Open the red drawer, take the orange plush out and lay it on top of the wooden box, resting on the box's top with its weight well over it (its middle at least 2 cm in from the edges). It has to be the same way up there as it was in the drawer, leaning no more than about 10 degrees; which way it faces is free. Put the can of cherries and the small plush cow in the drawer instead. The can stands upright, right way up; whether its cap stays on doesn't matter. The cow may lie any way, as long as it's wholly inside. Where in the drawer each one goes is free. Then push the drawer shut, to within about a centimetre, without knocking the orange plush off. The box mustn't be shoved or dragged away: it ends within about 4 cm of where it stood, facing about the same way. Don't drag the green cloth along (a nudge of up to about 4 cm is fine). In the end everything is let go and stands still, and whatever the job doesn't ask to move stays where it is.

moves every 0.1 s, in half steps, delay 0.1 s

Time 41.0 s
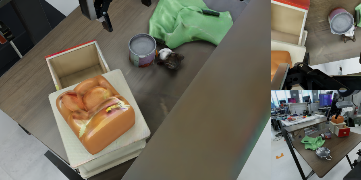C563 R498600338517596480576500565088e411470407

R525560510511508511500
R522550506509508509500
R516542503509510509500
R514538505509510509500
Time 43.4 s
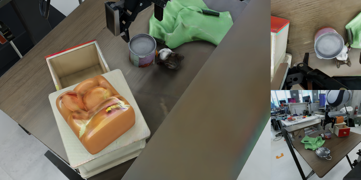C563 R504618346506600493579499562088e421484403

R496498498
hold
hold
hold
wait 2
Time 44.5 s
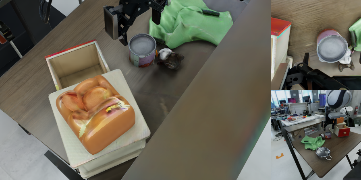C563 R503621346505600493578501562088e421486402

R515542489
R515538491
R515532493496498496500
R515528493496498496500
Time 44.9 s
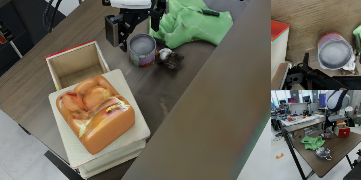C563 R502627346504600494578501562088e423489401

R513526493496500496500
R512526495497500494500
R512526495497500494500
R512522495497500494500
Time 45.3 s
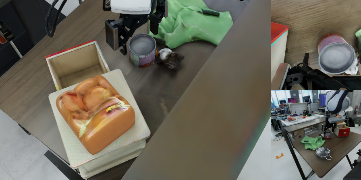C563 R502630346504600494578501562088e423491400

R512516495496500496500
R513510493496500496500
R515508493496500496500
R515506493496500496500
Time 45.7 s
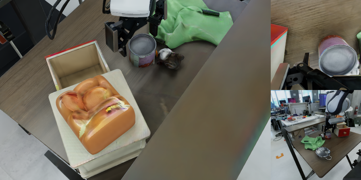C563 R502631346504600494578501562088e424492400

R512508495496500496500
R510508497
R508506499
R506504499
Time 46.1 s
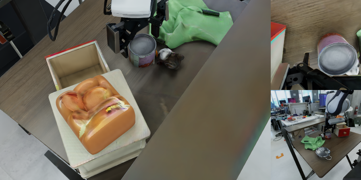C563 R503632346505600493578501562088e424493400

hold
hold
hold
hold
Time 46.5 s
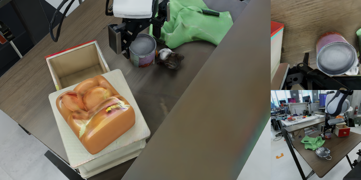C563 R504632345506600492578501562088e425494400

hold
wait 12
R498498502500500500460
R498498502500500500460
R498498502500500500460
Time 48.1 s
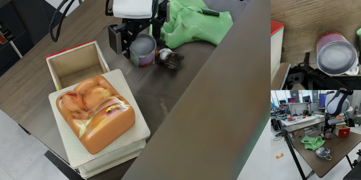C563 R504632345506600492578501562081e425494400

R498498502500500500460
R498498502500500500460
R498500502500500500460
R498500502500500500460
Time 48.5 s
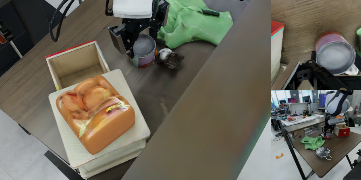C563 R504632345506600492578501562067e425493400

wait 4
R498474502
R498448502
R498402502500504500490
R498366504500510500490
R490346503502514502490
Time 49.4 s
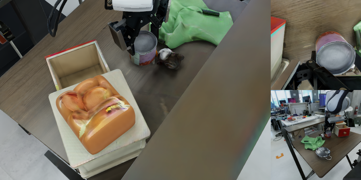C563 R505626344507599491579500562066e423489402

R481340506504514504490
R457380490504514504490
R434422474504516504490
R419460461504516504490
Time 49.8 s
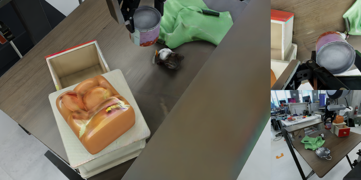C563 R504605342507599489583500556066e418478406

R410484452506516505490
R412490450506516503490
R416486449504516502490
R443484465504508500490
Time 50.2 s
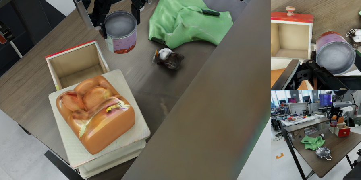C563 R491602334505599490588501548066e413473405

R446490471502506500490
R448498477
R448504477502502500490
R462502481
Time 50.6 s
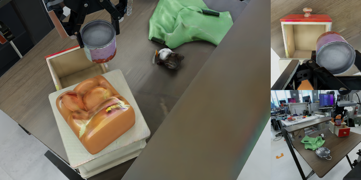C563 R482602329503599490591501542066e409472403

R468500481
R473500484500498496490
R475500486
R477498486
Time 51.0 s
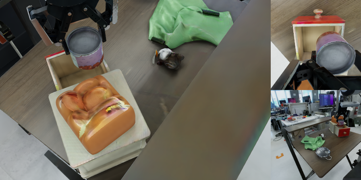C563 R476604327502600491592502540066e408471402

R481498488
R485496489500496498490
R487496489
R487496489
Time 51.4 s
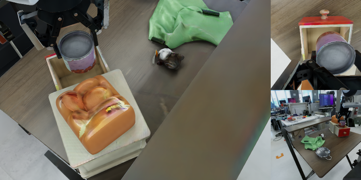C563 R472605325502600491592502539066e407471401

R487496489500496496490
R493494489
R497492492
R501490494
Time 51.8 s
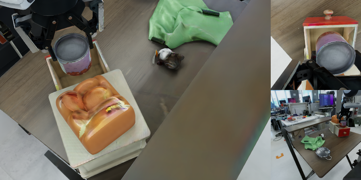C563 R470606325502600491592501538066e406471401

R504490496
R504490496
R504490496
R502492496
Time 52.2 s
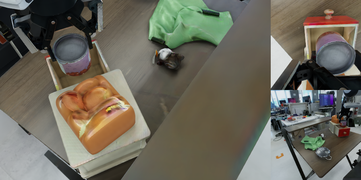C563 R470606324503600491592501539066e406471401

R502494498
hold
hold
hold
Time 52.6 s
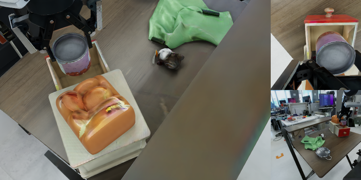C563 R470605324504599491591500540066e405470401

hold
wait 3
R500516496
R503530494
R502556496
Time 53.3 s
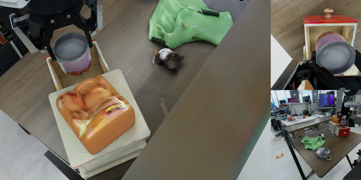C563 R470605324504599491591500540066e405471401

R502580496
R504590496494502499490
R505590494490502497490
R507580491484502495490
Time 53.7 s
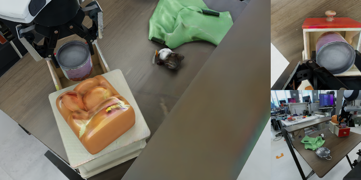C563 R470614325505599490591499541066e407474399

R505568486480502494490
R510552479478502496490
R512540473478502496490
R512526475484502499490
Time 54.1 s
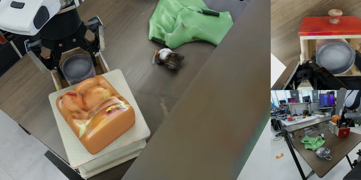C563 R471623323510598482591498541066e411480397

R512518475490502501490
R512512473494502503490
R515510469494502503490
R515512471496502504490
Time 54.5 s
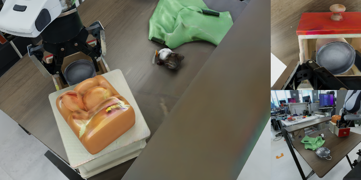C563 R472624321512597478591498541066e412482396

R515514471496502504490
R515518471497502506490
R515518469497502506490
R515518471497502506490
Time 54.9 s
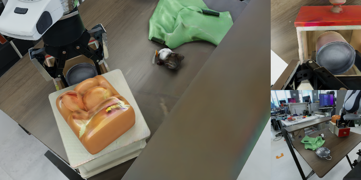C563 R473624319513597477591498541066e413482396

R510518477499502506490
R508516483499502506490
R503516486499502506490
R503514488499502506490
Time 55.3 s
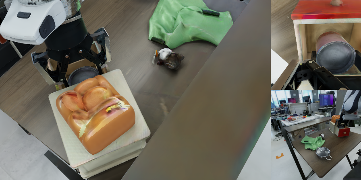C563 R474624317513596476591498541066e413484395

R503514488499502506490
R503514488499502506490
R501514490499502506490
R503510492
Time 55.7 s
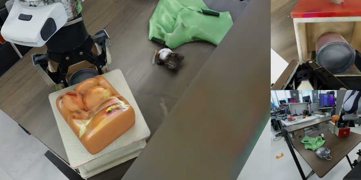C563 R474625316512596476592499540066e414485395

R502506496
hold
hold
hold
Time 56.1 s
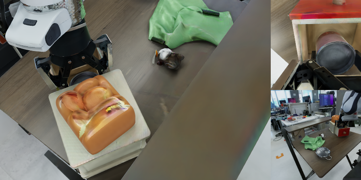C563 R475626316510597476592500540066e415486395

hold
hold
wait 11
R498498502502500500514
hold
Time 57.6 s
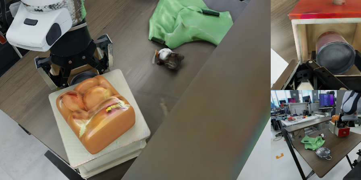C563 R475626316510597476592500540066e415486395

hold
R498498502502500500496
R498498502502500500493
R498498502502500500493
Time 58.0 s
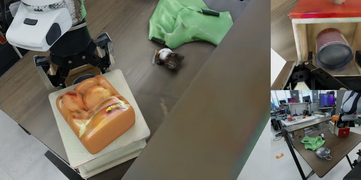C563 R475626316510597476592500540073e415486395

hold
hold
R504502504
R504504504
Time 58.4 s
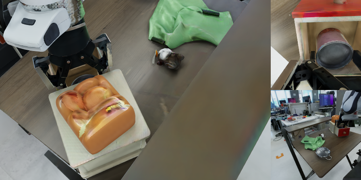C563 R474626315510597476592500539069e414486395

R502502502
hold
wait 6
R500480504
R497458510
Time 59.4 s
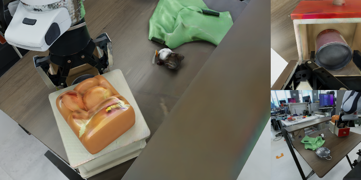C563 R474626316510597477592500540069e414485395

R494430518
R490408525
R487396533502504502500
R487394539502508502500
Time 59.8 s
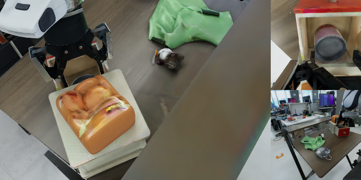C563 R474617316511597476592500540069e412480397

R504414545506524501500
R522436550510540499500
R548466550512552499500
R566490546512558499500
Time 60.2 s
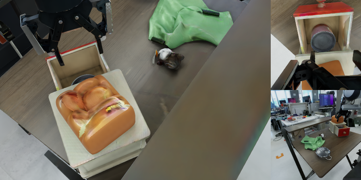C563 R476605322509597479595498531069e410471404

R581502537510560499500
R590510528510562499500
R597514520508562499500
R599518515508562499500
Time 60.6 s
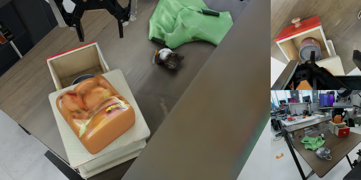C563 R486603331504599485600496504069e415472409

R601522515508562499500
R601522515510560499500
R599528513510560501500
R597536510508560501500
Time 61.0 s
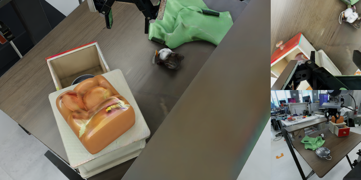C563 R498604337501600491597496476069e421477411

R590556508508558501515
R582570505506552501515
R570576502504546500513
R558572499502540500500
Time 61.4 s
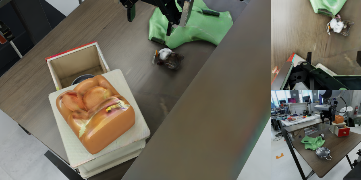C563 R508609341500600497588499452082e428486411

R551562496500532500500
R545550496500528500500
R539540495500524500500
R534534497500520500500
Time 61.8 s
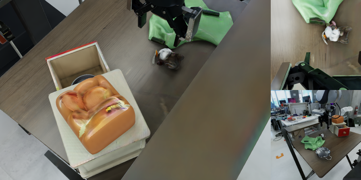C563 R513617342500600500581500441085e431495409

R530530497498518502500
R528528498498516502500
R528528498498516502500
R528528500498516502500
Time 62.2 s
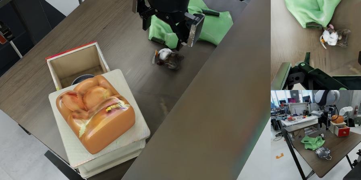C563 R515620343500600501577501437085e433498409

R524526498498514500500
R522520498498512500500
R518516496498510502500
R516512495498508502500
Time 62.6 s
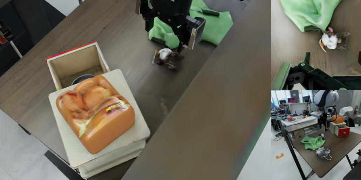C563 R517622343500600501575501434085e433501409

R516510495496508502500
R514512495496508502500
R512512497496506502500
R510510499
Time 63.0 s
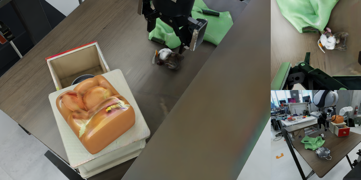C563 R518623343500600501574501432085e434502409

R506506499
hold
R498496496
R496496498
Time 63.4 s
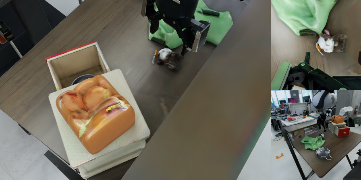C563 R519624343499600499573500431085e435505410

R498496500
R498498502
R498498504
R498498502
R498498502
R498498502
R498498502
R498498502
R498498502
R498498504
R498498504
R498498504
R498498504
R498498504
R498498502
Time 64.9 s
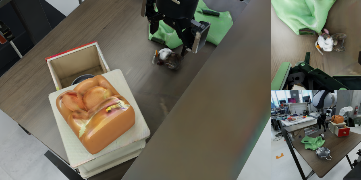C563 R519624342499600499573500431085e435505410

hold
hold
hold
hold
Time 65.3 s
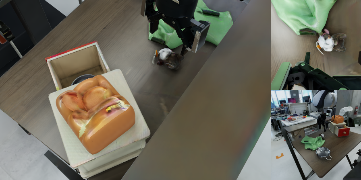C563 R519624343499600500572500431085e435504410

hold
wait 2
R506524499500490498500
R510544499500486498500
R510546497500486498500
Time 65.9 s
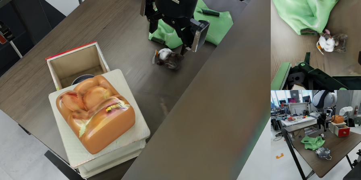C563 R519624343499600501574501433085e435504409

R513556493498488498500
R519556488496488498500
R523554484494490497500
R524550482494492495500
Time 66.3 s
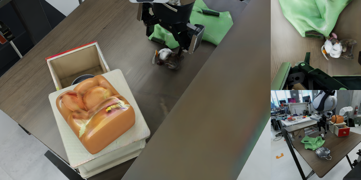C563 R517630345498600503578503437085e435507408

R522544480494496495500
R520538480492498495500
R518536479492498495500
R518534481492498495500
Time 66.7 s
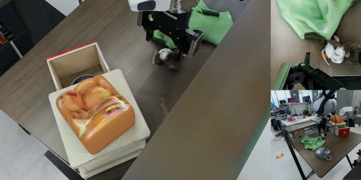C563 R517634346498600503579504439085e436510408

R517534483492498495500
R517532483494498495500
R517526483494498495500
R518522481494498495500
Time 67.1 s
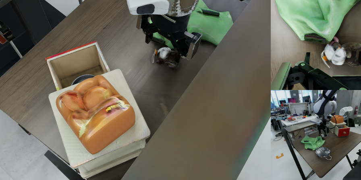C563 R517636346498600503579504439085e436512408

R518518481492500495500
R520518482492500495500
R520518482492500495500
R515516485494500497500
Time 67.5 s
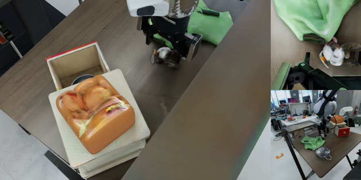C563 R518637345499600503579502439085e436513407

R511512489
R507506491
R503500492
R499496494
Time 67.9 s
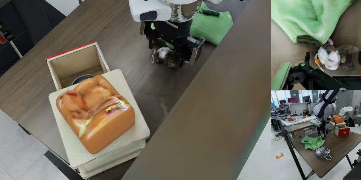C563 R520639344500600501580500440085e436516407

R496496498
R496496500
R496498502
R496498504
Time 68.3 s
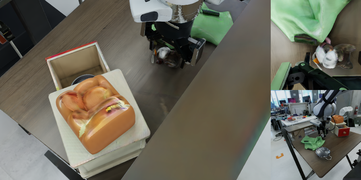C563 R520639343501600500580500440085e436516407

R496498504
R496498504
R496498504
R496498504
R496498504
R496498504
R496498504
R496498504
R496498504
R496498504
R498498504
R498498504
R498496502
R498496502
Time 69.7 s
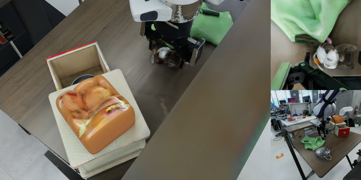C563 R520639343500600500579500439085e436516407

hold
hold
hold
hold
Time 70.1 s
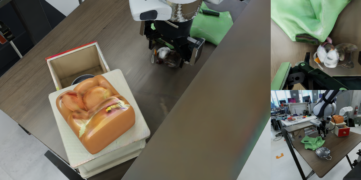C563 R520639343500600500579500439085e436516407

hold
hold
R502500500500500500460
R502500500500500500460
R502500500500500500460
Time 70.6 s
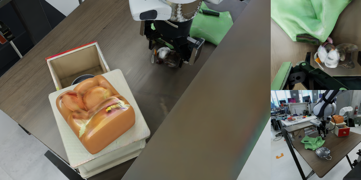C563 R519639344500600500579500439078e436516407

R502500500500500500460
R500500498500500500460
R500500498500500500460
R500502498500500500460
